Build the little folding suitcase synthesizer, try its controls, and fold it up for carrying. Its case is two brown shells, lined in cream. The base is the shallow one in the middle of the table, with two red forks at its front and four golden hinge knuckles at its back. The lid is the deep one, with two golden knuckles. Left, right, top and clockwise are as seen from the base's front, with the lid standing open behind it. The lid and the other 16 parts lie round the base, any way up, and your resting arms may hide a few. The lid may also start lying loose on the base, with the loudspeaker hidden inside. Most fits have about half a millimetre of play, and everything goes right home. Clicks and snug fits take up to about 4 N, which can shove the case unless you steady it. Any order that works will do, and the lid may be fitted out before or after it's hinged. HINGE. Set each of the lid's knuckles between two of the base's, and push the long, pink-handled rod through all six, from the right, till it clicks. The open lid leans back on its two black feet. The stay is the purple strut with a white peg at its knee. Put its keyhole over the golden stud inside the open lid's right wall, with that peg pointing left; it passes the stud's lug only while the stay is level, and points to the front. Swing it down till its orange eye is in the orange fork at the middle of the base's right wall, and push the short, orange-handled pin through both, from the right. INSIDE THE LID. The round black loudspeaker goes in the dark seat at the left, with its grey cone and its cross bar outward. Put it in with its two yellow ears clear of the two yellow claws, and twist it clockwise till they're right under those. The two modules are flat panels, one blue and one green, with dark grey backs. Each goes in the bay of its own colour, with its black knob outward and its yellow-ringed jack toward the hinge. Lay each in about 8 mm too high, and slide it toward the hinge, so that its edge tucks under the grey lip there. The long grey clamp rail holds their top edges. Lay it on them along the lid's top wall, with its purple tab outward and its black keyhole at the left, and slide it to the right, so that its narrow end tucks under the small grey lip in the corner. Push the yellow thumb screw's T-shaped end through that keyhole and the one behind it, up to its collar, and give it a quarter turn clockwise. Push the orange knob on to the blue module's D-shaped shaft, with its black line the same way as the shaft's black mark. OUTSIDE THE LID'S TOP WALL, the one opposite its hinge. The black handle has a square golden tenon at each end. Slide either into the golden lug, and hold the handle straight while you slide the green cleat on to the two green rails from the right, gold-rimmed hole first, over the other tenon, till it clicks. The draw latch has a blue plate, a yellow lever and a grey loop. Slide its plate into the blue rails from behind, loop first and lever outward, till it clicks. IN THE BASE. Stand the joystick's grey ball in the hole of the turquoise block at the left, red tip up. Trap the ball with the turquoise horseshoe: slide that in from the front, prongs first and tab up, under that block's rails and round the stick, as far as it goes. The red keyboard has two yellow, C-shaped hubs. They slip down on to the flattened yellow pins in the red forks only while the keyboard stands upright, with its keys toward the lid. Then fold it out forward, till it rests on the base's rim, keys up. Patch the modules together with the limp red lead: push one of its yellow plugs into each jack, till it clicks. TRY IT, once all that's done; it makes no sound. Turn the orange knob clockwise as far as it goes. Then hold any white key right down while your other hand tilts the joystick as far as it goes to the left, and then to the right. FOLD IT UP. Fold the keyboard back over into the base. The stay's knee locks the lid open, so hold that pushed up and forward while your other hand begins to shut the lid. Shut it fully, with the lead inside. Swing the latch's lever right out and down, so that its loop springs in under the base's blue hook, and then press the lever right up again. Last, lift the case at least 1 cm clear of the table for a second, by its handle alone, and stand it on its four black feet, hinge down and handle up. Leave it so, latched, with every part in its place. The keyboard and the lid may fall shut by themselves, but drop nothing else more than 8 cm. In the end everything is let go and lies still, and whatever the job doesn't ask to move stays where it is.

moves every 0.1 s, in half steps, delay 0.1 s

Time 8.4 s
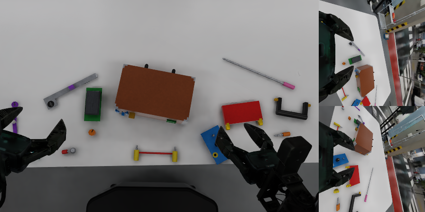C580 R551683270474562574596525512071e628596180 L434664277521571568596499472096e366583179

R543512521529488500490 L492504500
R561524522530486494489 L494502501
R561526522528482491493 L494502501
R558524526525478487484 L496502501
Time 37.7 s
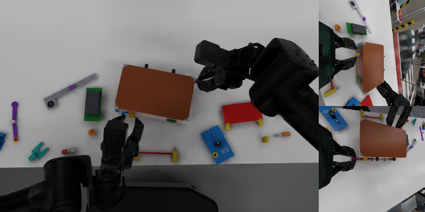C580 R534705305462592507520501598011e593615230 L481701276513572568598499481025e395637204

L504496503500500500484
L502498502500500500493
L502498502500500500493
L502498502500500500493
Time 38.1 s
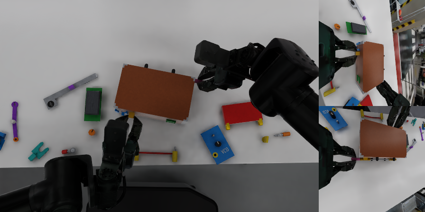C580 R534705305462592507520501598011e593615230 L482701276514572568598499481016e395637204

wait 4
L502492502
L502488502
L501478504
L501470506498500500490
L504462511
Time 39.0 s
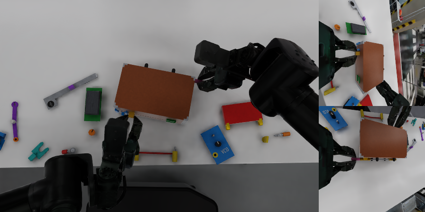C580 R534705305462592507520501598011e593615230 L482699276513573567598499481016e395636205

L504456513498502500490
L506448520
L507440526498500500490
L508440530
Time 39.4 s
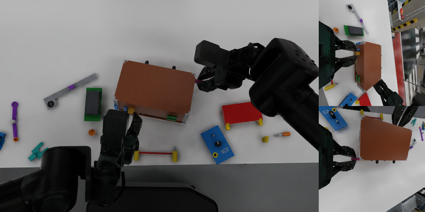C580 R534705305462592507520501598011e593615230 L482692278513576564598499481016e395634209

L509438534500500500490
L509444538498500500490
L510444543498500500490
L510450545498500500490
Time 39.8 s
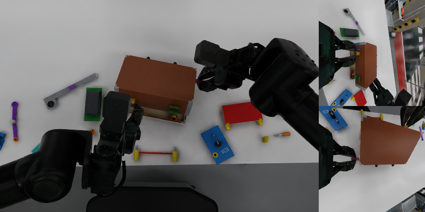C580 R534705305462592507520501598011e593615230 L483683284512578561598499481016e397631216

L511452549498500500490
L511458549498500500490
L510460551498500500490
L510466551496500499490
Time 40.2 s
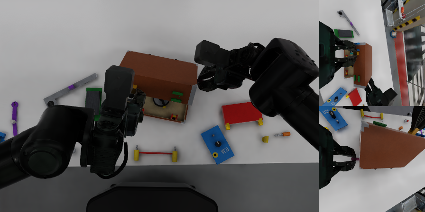C580 R534705305462592507520501598011e593615230 L485675292512580558598499481016e401627224

L512470555496500499490
L512474555496500501490
L512478555e524462542
L512484555496500501490e525460540
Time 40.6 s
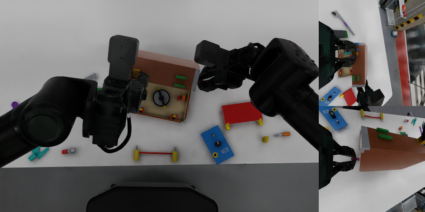C580 R535705305462592507520501598012e593615230 L487670302512583555598499480016e407622231

L512488555
L512494555496500501490
L510498553494500501490
L510504553494498501490
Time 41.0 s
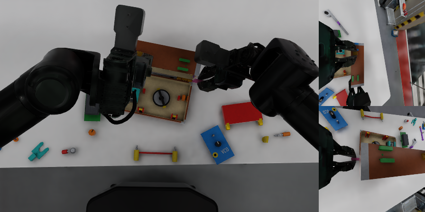C580 R535705305462592507520501598012e593615230 L489668313511584552598499480016e413616238

L510508551496498501490
L511512547496500501490
L508514540494500501490
L506512530
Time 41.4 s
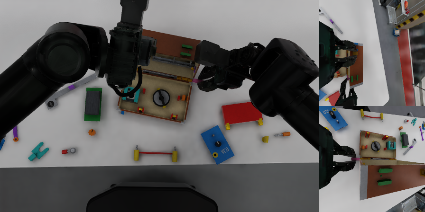C580 R535705305462592507520501598012e593615230 L492669325511587549598499481016e422611244

L506512524
L504512519498500502490
L503512515
L502508509
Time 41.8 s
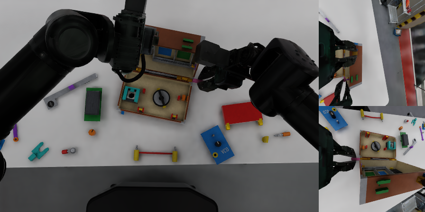C580 R535705305462592507520501598012e593615230 L493671329510587548598499481016e427608246

L503508507
L502510509498502500490
L504510511496500501490e517482507
L501508506
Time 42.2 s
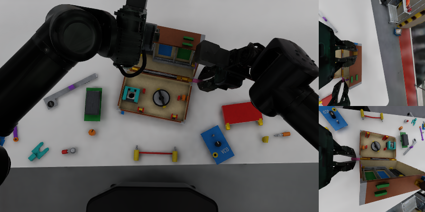C580 R535705305462592507520501598012e593615230 L493672331510588547598499481016e429607247

L501508504
L501508504
L502506502
L500504500
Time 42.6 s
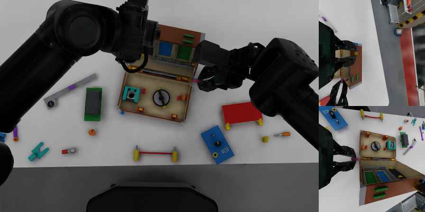C580 R534705305462592507520501598012e593615230 L493673332510588546598499481016e431605248

L500504498
L500504498
L500504498
L500504498
L500504498
L500504498
R500500500500500500514 L500504498500502500514
R500500500500500500510 L500504498500502500513
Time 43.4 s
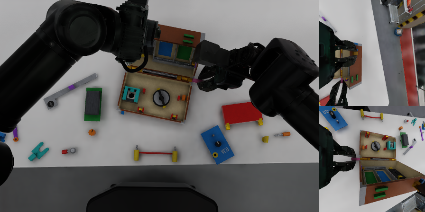C580 R534705305462592507520501598012e593615230 L493673333510588546598499481017e432605248

R500500500500500500508 L500502498498500500511
L498502500498500500505
hold
hold
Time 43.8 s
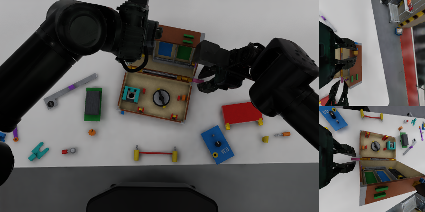C580 R534705305462592507520501598020e593615229 L494673332510588546598498481028e432605248

hold
hold
R513470498 L496476487
R525440497 L494450476502498500500
R534428492504510503500 L480452467497506505500
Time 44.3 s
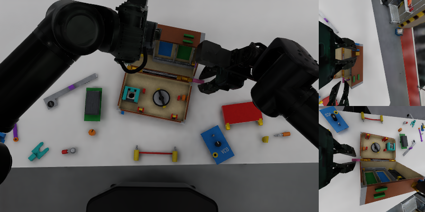C580 R536702304462592506520502598020e595614229 L492671330509589545598500481028e430604248

R534434484507520505500 L465470459490514510500
R523458484505516503500 L466482477494510509500
R518472479505518505500 L463498482492512511500
R520474473507524507500 L453514470487518514500
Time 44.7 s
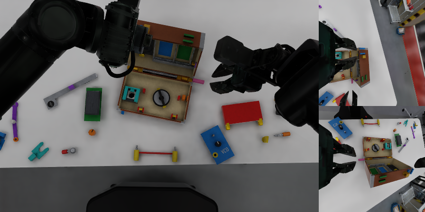C580 R542691302461591514531499595020e604610223 L486667323506592539596505473028e425602247

R523480478505520505500 L457510481489512512500
R519478477507520505500 L455512481489512512500
R522476474509526508500 L450516474487518516500
R521480478505520505500 L459512480489514512500
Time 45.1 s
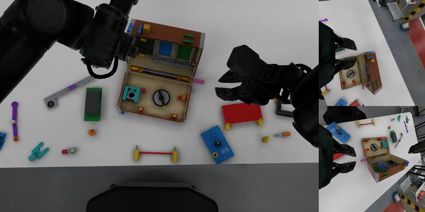C580 R546686297460588525547496588020e611610214 L476671317501596530592511461028e425599248

R519478477505520505500 L457512481489512512500
R522474474507526507500 L450518474487518516500
R525482478505522505500e521508453 L461514480489514512500e505468505
R523480478505522505500e519506453 L463512480489514512500e505464505
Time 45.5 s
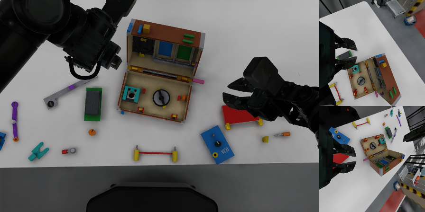C580 R551681292461585537563495578020e618610203 L466676311494598519585515449028e425596249

R522476472507526507500 L443514479488518518500
R525480478507520504500 L455512481489514514500
R523482478505520503500 L463514479489514514500
R524476472507526507500 L454518473487518516500e505474503
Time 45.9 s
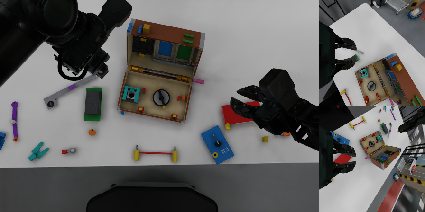C580 R554678288464582545574495567020e621609195 L456679307485598513578519440028e426592249

R523482478505520505500 L464514477489514512500e502472502
R525484476505522503500 L454510483491516515500
R526478472507528505500 L448518475486520518500
R523486474504520503500 L462514476489516514500
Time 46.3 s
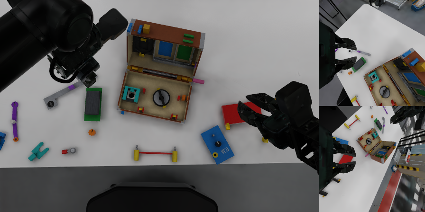C580 R558672284469577556585496553020e626601187 L447683301477597505568520430028e427588250

R522488472503518505500 L462514478489516514500
R524480470507526507500 L452520472485518515500e506476501
R524488472504520503500 L460516476489516514500e508472502
R519494465502518502500 L453514481491518516500
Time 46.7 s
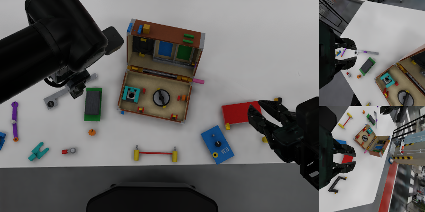C580 R563668279476573564593498536020e629582180 L436687295465594498557519420028e427586250

R525482468505526505500 L448518475487520516500
R521490467501520504500 L462518474487516512500
R508502479498508502500 L460516476487516514500e514482503
R503502495 L452520472485520515500e518482503
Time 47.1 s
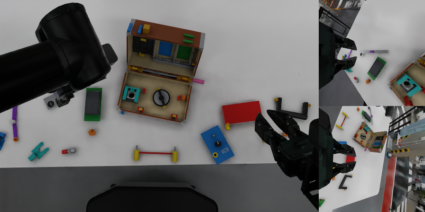C580 R567665274483571569597500524020e628571179 L427691290456590494546516413028e428584250

L455514479489518514500
L454516475487516514500
L451520472485520515500
L460520474487516514500
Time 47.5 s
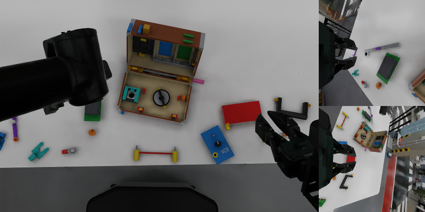C580 R567665274483571569597500524020e628570179 L418694286447584492534513407028e430583250

L461520472487514512500
L461522472486516511500
L459522470486516511500
L479514482493510507500
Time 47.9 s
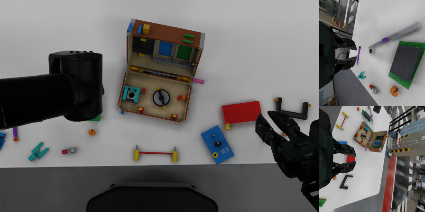C580 R567665274483571569597500524020e628570179 L407698280437577491522507403028e432585250

L485510483493506505500
L484510487493508507500
L485512485493508507500
L489512486493508505500
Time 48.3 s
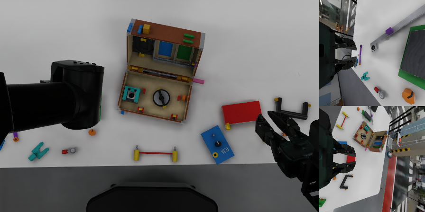C580 R567665274483571569597500524020e628570179 L403700278433573491517504402028e432586251

L492510488493506503500
L492510488494506501500
L494508491496506501500
L492508488495504503500
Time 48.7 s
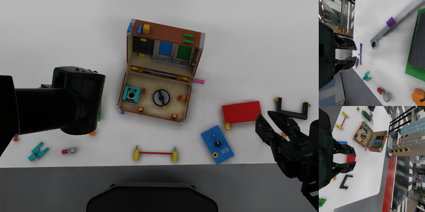C580 R567665274483571569597500524020e628570179 L401701276431572491514501401028e433588251

L494508491495504503500
L499506494
L504504499e492504498
L506504499e492504498
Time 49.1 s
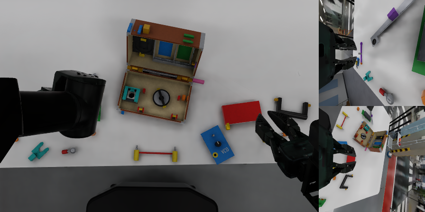C580 R567665274483571569597500524020e628570179 L399701276429570492511500401028e433589251

L505504493
L505504493
L504502501
hold
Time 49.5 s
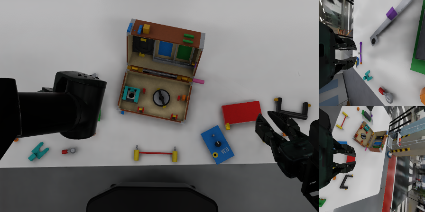C580 R567665274483571569597500524020e628570179 L400702275429570491512499401028e433589250

hold
hold
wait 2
L486512499500500498495
L476520497502500498495
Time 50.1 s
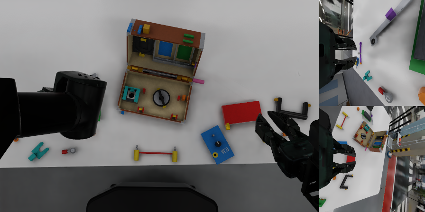C580 R567665274483571569597500524020e628570179 L400702275430571491512499401028e432589250

L473522495
L478520496
L482516500
L484512499
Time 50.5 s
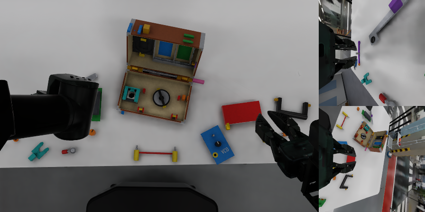C580 R567665274483571569597500524020e628570179 L396706275430571492512500401024e429592250

L486510499
L488510500
L486512499
L486512499
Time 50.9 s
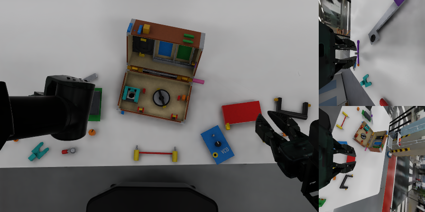C580 R567665274483571569597500524020e628570179 L393708274430571492512500401024e428593249

L490506500500500500476
L496502501500500500476
L498500502500500500484
L498500502500500500490
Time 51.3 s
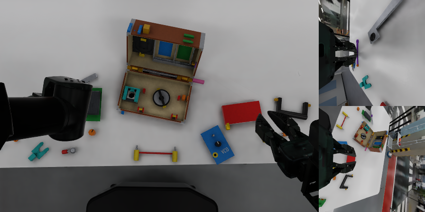C580 R567665274483571569597500524020e628570179 L392709274430571492512500401010e428594249

L498500502502500500490
L500500502502500500490
hold
hold
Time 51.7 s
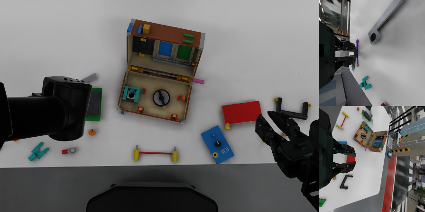C580 R567665274483571569597500524020e628571179 L392709274430571492512500401010e427593249

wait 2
R485514515507490504500 L500470500
R469530531513480507500 L500440500
R481534523509486508500 L499444506
R485530524507488507500 L525456509502502492490
R478530528511482506500 L547458507499504484490
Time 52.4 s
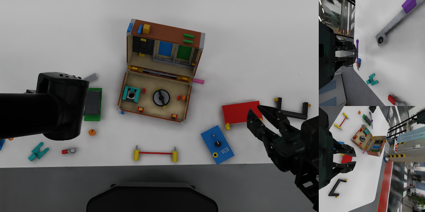C580 R561670279471564571593502536020e629582179 L393700274431572492511500401010e425584249

R480530527511484506500 L552460514500504480490
R483532525509486508500 L558474518500504478490
R478532528511484508500 L568488516499504475490
R480532529511484506500 L572492516499504473490
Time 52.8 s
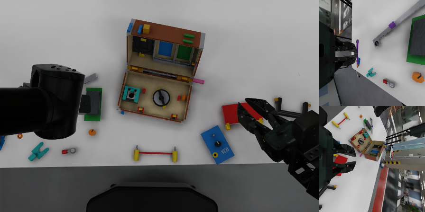C580 R555675285458556571587503549020e628595180 L406695276444582493508497400010e422576248

R480532529511486506500 L570492516501504474490e473480491
R480530531511484508500 L572492516501504474490e471486490
R480530529511484508500 L575494513499504473490
R484530531511486506500 L575492515499504473490
